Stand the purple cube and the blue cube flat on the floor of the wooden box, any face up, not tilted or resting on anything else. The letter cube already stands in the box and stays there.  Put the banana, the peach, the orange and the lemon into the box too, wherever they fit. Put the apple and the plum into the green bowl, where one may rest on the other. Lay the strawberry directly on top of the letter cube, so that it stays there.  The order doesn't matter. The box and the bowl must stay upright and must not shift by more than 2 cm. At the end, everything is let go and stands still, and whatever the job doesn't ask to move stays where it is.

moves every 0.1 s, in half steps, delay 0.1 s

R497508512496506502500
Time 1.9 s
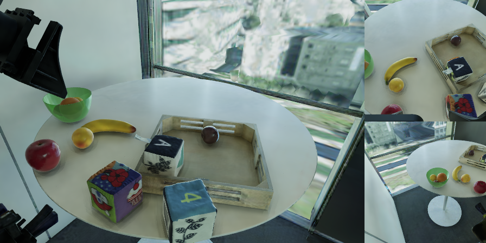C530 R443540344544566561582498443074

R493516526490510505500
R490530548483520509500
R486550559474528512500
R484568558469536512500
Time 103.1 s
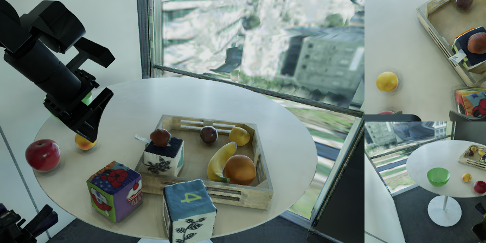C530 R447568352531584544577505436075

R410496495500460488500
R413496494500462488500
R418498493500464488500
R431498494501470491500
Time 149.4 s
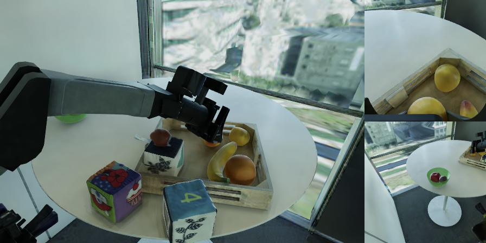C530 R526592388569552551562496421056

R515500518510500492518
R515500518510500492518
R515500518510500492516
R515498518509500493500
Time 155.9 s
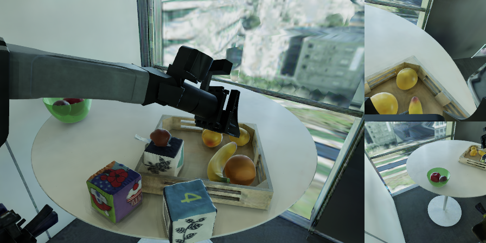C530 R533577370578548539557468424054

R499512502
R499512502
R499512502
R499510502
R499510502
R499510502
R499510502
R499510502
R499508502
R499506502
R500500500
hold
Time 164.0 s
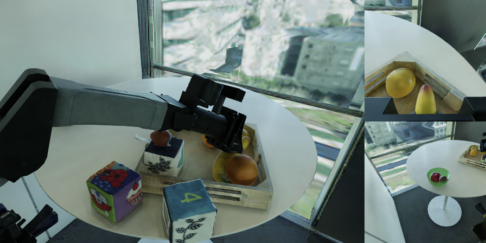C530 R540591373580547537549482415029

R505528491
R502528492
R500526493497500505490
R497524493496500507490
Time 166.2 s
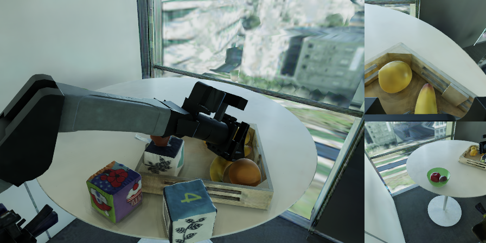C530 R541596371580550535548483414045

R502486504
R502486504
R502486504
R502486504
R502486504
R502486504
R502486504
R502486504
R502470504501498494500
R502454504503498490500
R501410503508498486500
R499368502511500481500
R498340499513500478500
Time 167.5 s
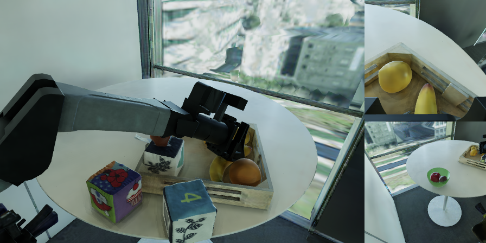C530 R540596371579550535548483414045

R502342504513500478500
R510346511515498474500
R517354515518498474500
R513334513520498470500
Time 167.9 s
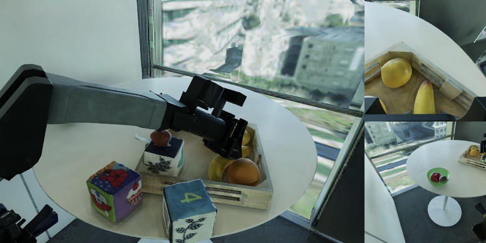C530 R538593369578552534549482414045

R513338513520500470500
R516338512520500470500
R519344516520500470500
R519356516519498472500
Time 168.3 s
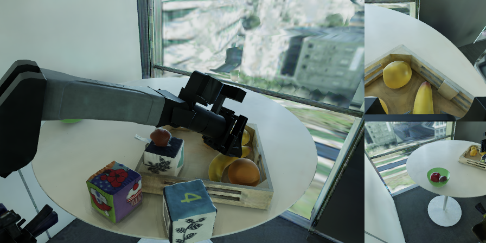C530 R538590369578552534549482414045

R504344498518502474500
R505344499518502474500
R507350500518502474500
R502350492518502478500
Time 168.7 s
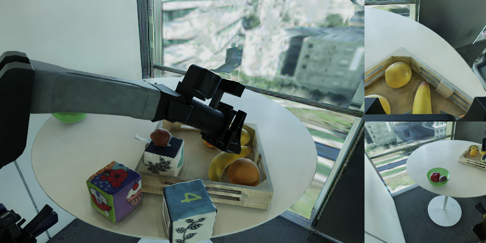C530 R536585368579551534548483414045

R483376466513506489500
R465392446508508498500
R456398434506510501500
R456402434508510502529
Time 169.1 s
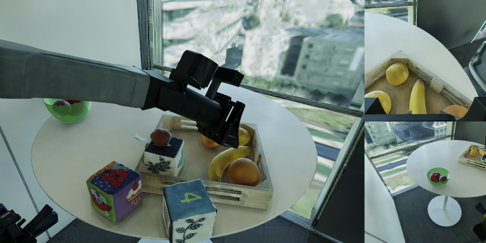C530 R532579362578553532547484413045

R453410435508512502529
R454420437508510502518
R452426436507510504500
R452430436507510504500
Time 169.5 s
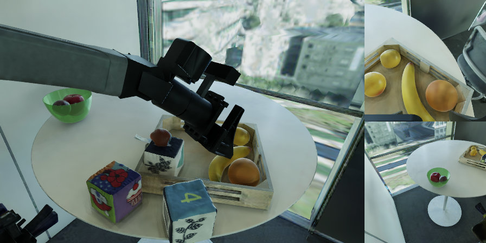C530 R523575350574561526543486411074

R454430437507510504500
R451430438508510502500
R451430438508510502500
R450432440508510502500
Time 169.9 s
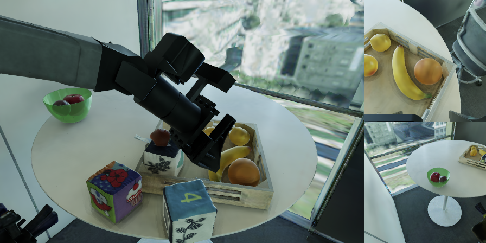C530 R515574338569569520538488408074

R452434441508510502500
R452438441509510501500
R454444444507508500500
R469446463509506496500
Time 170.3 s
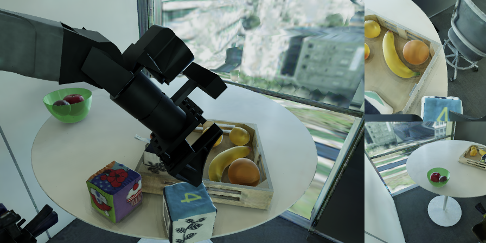C530 R506572327564575515533490406074

R477448472509504493500
R483448478510504492500
R483450478510502492500
R486448480509502489500
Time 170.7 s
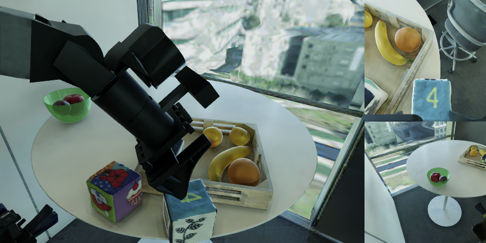C530 R500572321560579512530491405074

R492446486509502489500
R495448492510502487500
R499448495510500487500
R499448495509500485500
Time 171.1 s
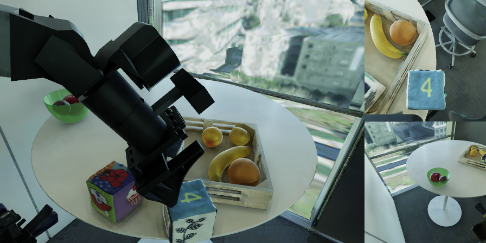C530 R497571317557581511529492405074

R500448493509500485500
R501448494509500485500
R505450499509500485500
R510450503508500484500
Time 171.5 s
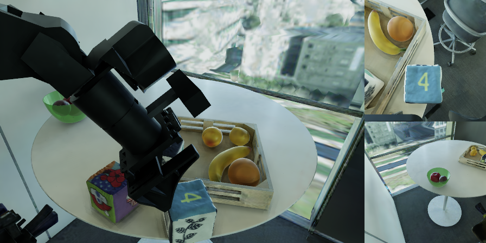C530 R495571315556582510528493404074

R512452507509500482500
R511452509509498482500
R513450510509498482500
R514450511510498480500
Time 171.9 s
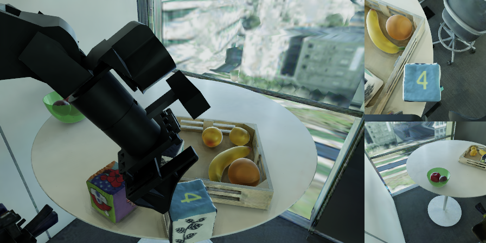C530 R495571314556582510528493404074

R515454509509498482500
R515466509507498485500
R514484508503500490500
R509500505
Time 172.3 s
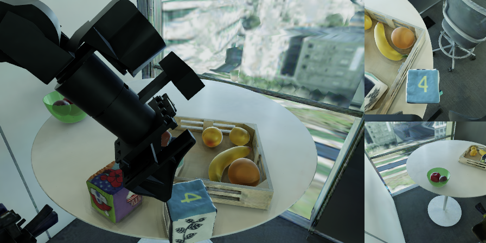C530 R496564315562578513527495404074

R503504502
R502506501
R498508499
R498508499
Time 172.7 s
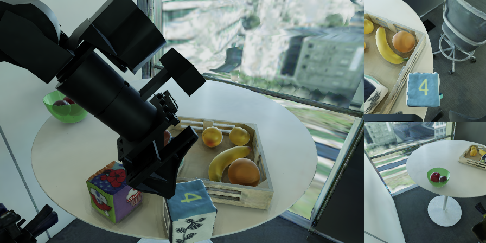C530 R497564315563576514527495404074

R498508499
R498506499
R498506499
R498506499
R498506499
R500504500
R500504500
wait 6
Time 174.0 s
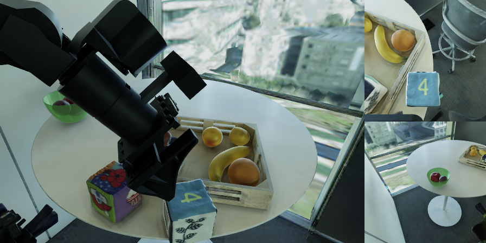C530 R497565315563577513527495404074

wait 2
R521510512503498490500
R540520522509498482500
R542522523507498481500
R547524523508498479500
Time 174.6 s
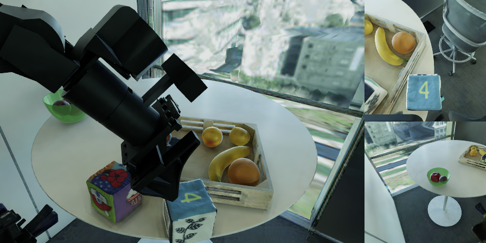C530 R498567316564575514527495404074

R548514524509500477500
R549510523510500476500
R544508520509500477500
R537504515507500481500
